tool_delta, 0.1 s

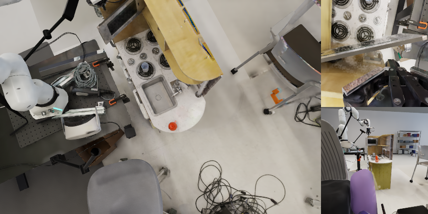R -281 930 697, 5 100 -8, -82 0 -57, 1. Camera 1375, 0 98 20, 100 0 0

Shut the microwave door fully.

R494485500501496499499
